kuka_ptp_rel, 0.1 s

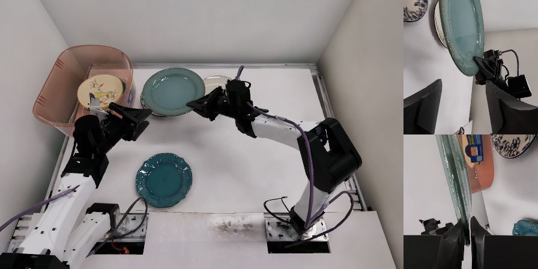R joints 33 102 61 21 -21 86, 378 49 201, 55 76 -33, -23 -25 -94, 5. L joints -5 48 28 4 23 -70, 300 196 237, 87 -41 -26, 11 -34 93, 56. Camera -109 11 854, 49 0 -87, 0 -100 0

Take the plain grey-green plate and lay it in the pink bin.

R: PTP_REL {A1 0.00, A2 0.02, A3 0.06, A4 0.04, A5 -0.02, A6 0.09}
R: GRIP(0.0)
L: GRIP(57.1)
